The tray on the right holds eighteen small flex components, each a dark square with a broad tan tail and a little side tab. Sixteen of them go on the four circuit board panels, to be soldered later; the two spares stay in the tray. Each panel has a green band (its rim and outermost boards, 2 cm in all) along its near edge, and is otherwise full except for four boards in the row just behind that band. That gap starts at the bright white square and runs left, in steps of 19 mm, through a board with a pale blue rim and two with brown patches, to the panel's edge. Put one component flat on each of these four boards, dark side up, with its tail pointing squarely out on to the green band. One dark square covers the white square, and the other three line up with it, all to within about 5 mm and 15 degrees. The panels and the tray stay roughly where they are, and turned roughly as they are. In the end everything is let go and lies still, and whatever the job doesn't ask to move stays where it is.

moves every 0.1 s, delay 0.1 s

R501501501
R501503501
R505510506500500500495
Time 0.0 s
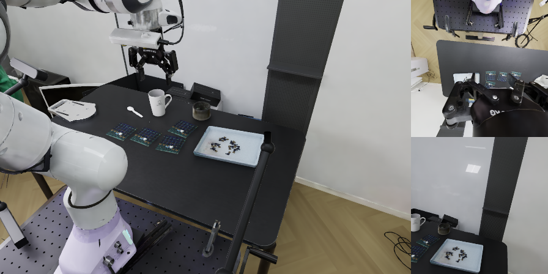C540 R460600442500600498406501534087e415519332

R508517510500500500495
R516531520501500500487
R523543528500501500491
R532555537500501500482
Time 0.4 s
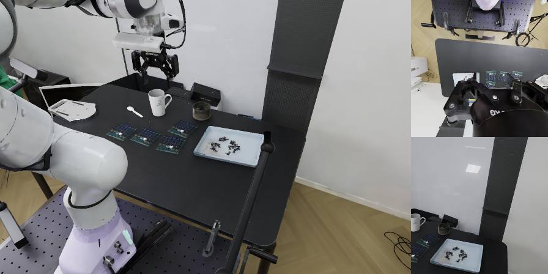C540 R462605445500600499406500535076e417518336

R539562543500501500490
R546566549499501500480
R550566553499500500489
R553565558499500500480
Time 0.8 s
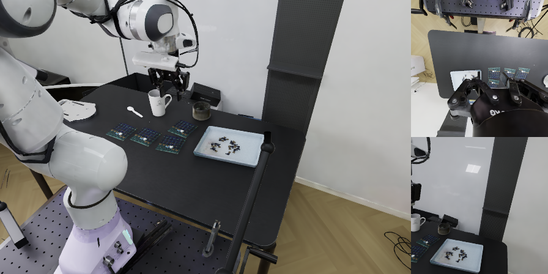C540 R470622456500600500407500536055e425515353

R554565562499500500490
R555566564499500500485
R554567566499500500494
R554567567500501501495
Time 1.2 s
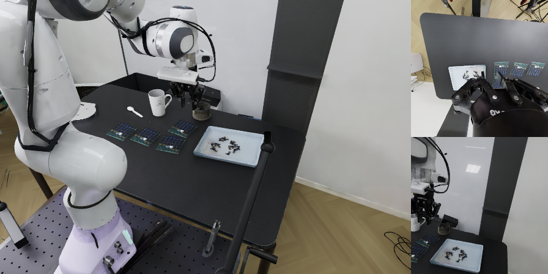C540 R484641471501600499407501537037e436519378

R553568568
R553568567
R552568566
R550567564501501501500
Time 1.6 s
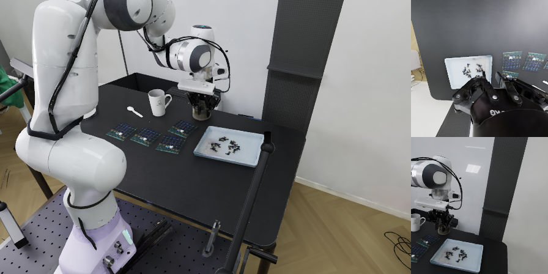C540 R498661487500600498407501537034e448531401

R548567563
R543563558
R539560553
R530548543
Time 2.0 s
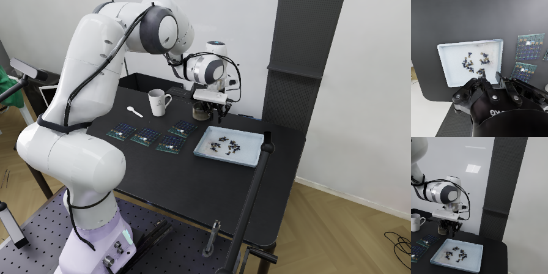C540 R511680502501600499408502538034e457550417

R523538534501501502500
R515523523
R509511516
R505502510
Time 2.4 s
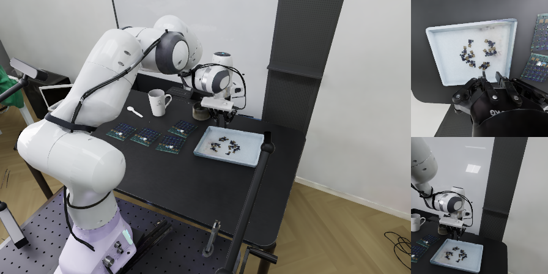C540 R517693510502600500408502539034e462565424

R502498506
R501497503
R500497501500500503500
R500498501500500503500
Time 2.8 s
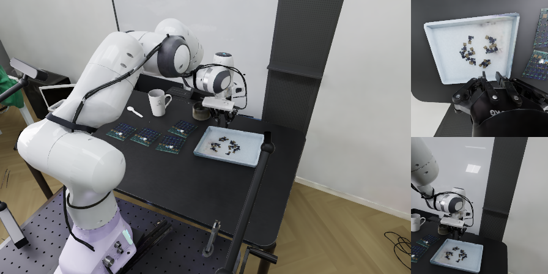C540 R518693512502600500408502539034e463568425

R500498500500500503500
hold
hold
hold
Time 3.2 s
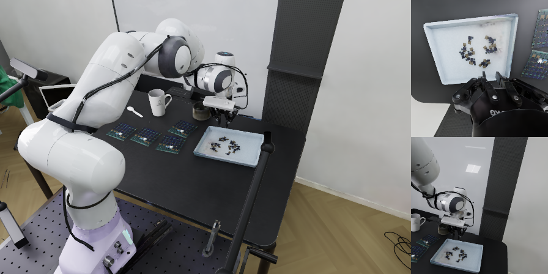C540 R519693512500600500408500539034e463568425

hold
hold
hold
hold
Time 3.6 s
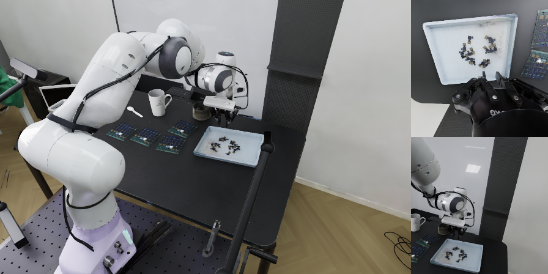C540 R518693512500600500408500539034e464568425

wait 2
R500500499500502500500
R500500499500504500500
R501500495500515500492
R502500491499525499492
R503500485499542499494
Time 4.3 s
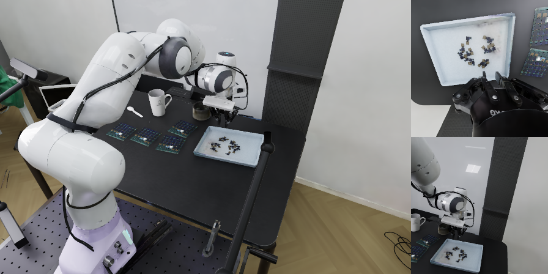C540 R518693513499600501411498545029e463568425

R503500479498554499500
R502499475498564498500
R502496472498569497500
R502493471499572497500
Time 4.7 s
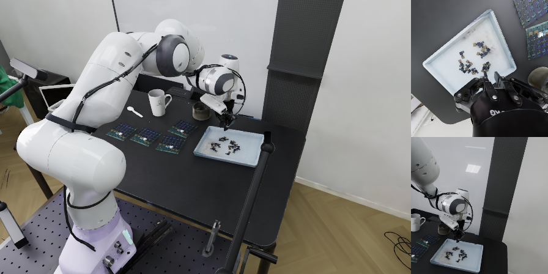C540 R519694508497600500445499584026e462568425

R502492470499573497500
R503491469499574497500
R503491468499575497500
R503492468499575496500
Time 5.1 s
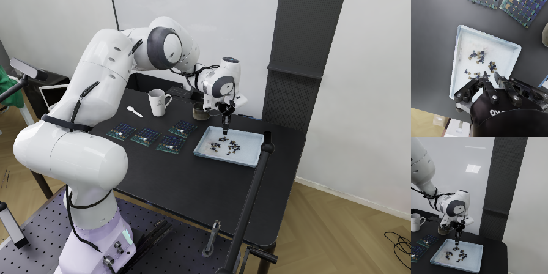C540 R520695502497600499516501599026e457565426

R502492469499575496500
R502492469499575496500
R502492469500575497500
R502496469500575497500
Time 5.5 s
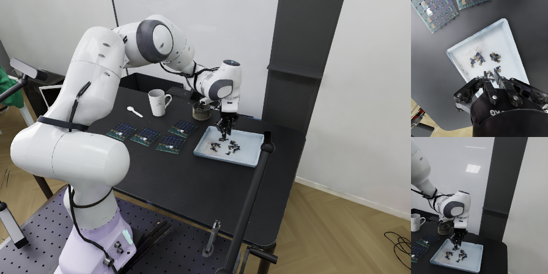C540 R521695495497600499579503561026e452563428

R503499468500575497500
R503508469500572497500
R504515471499568497500
R505522476499555496500
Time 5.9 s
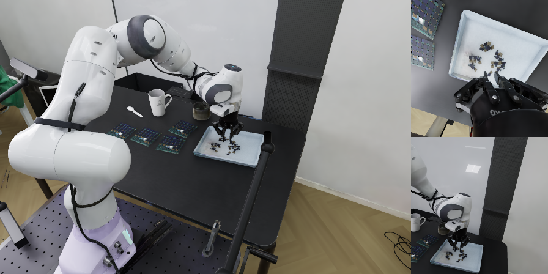C540 R521697488496600500600504492026e448562429

R507526480499544495500
R507523487499529495500
R507518491499518495500
R508510495500511495500
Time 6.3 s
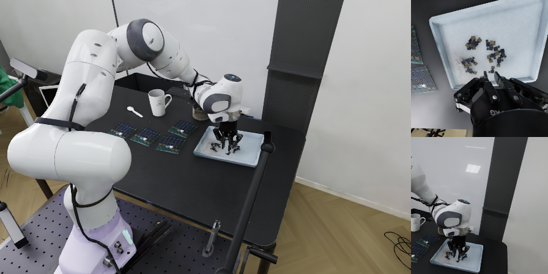C540 R521704483496600500588503453026e446566431

R508504498500507496500
R508501500500505496500
R508499500501504496500
R508499500501503496500
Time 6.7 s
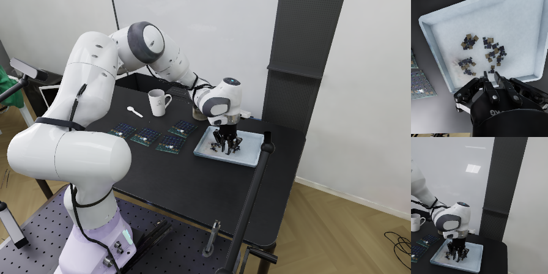C540 R521707482497600499586503449026e446568432

R508499500501503496500e494503503
R508499499500503496500e494503502
R508498499500502496500
R508498499500501496500
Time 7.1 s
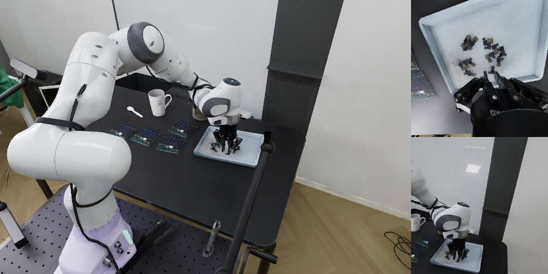C540 R521707482497600500585503448026e446568432

R507498499500502497500
R504499499
R502499499
hold
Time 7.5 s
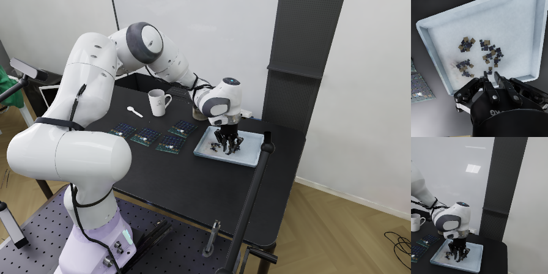C540 R523707482499600500585500447026e445569432

hold
hold
hold
hold
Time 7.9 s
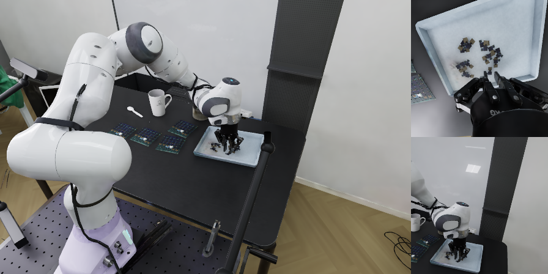C540 R523707482500600500585500447026e445569432

R499505499e501502500
R499513500e504508502
R499517501e506511502
R499515503e506510502
R499511505
R500506507
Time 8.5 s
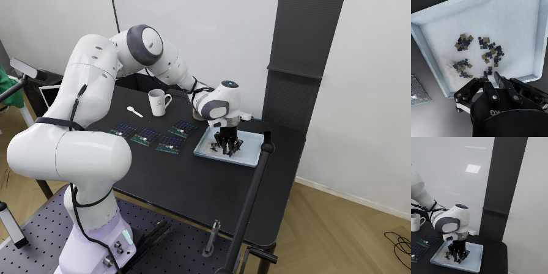C540 R522710481501600498585499447026e445571433

R501503507
R501503507
R501503507
R501503505
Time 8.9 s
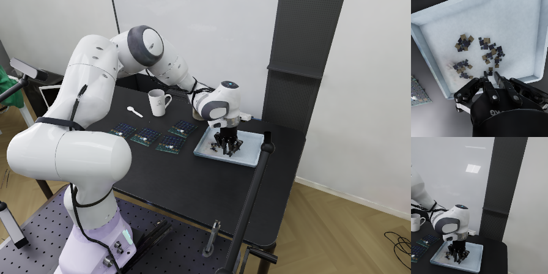C540 R522710481500600499584499447026e445571433

R500503504
R500503504
R500503504
R500503504
R500503504
R500503504
R500503504
R500503504
R500503504
R500503504
R500501504501500500473
R500500504501500500473
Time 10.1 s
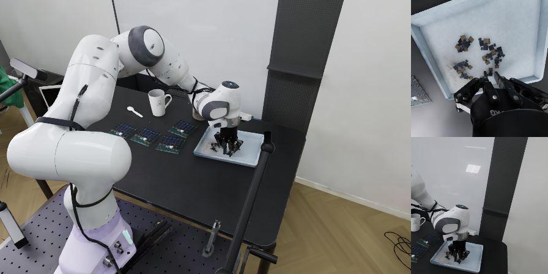C540 R522710482500600499584499446025e446571433

R501500503501500500476
R502500499500500500483
R501500499500500500483
R501500499500500500483
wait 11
R501497499
R501494499
R501487499
R500480499
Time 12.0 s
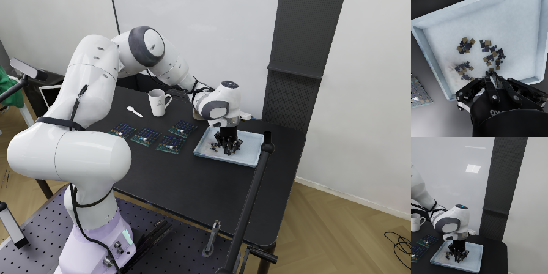C540 R523710483501600500584500446016e446571433

R495473499500494501490
R490468499499488501490
R478469499499473501490
R466472497498460501490
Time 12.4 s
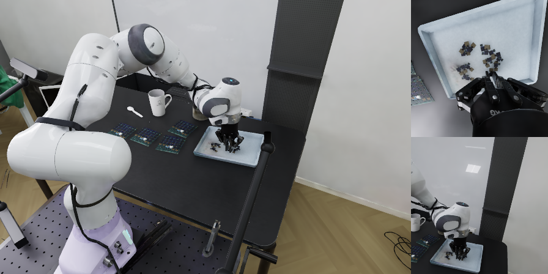C540 R524706485502600501587499451016e446569432

R453479497498446502490
R445484498498436501490
R442488497498430501490
R442489496498427500490
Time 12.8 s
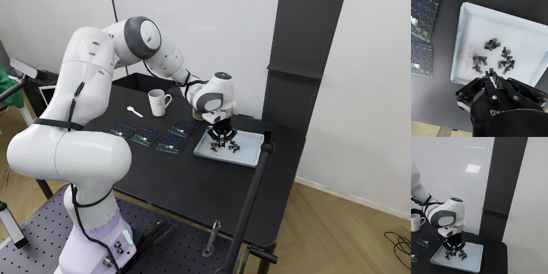C540 R514703488501600501600499501016e444563430

R444489495498426500490
R445489495498426500490
R446489494498426501490
R448489494498426501490
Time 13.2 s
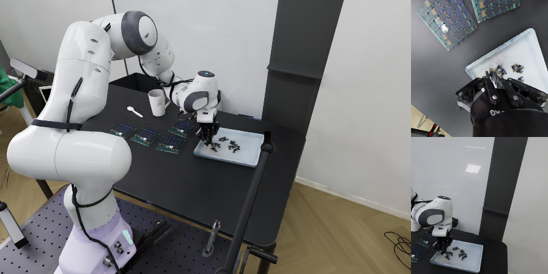C540 R498703492501600501573499568016e442557428

R449490493498426501490
R450490493498426500490
R451491492498426500490
R451492492498426500490
